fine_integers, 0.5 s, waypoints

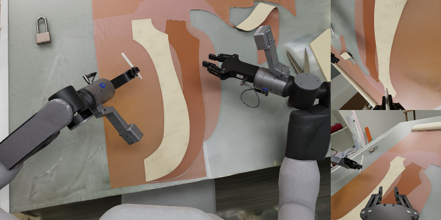R 489 -119 127, 45 83 -33, 75 -55 -35, 29. L 463 97 107, 62 -42 -67, -20 73 -65, 7. Camera 143 0 851, 27 1 -96, 1 -100 -1
48884,-11850,12661,-19563,-6996,-11043,2869,46256,9697,10729,-5595,23868,-8032,677

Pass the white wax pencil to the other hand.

49913,-7567,12856,-18830,-6645,-10130,2787,47498,2819,9955,-3147,23524,-7940,0
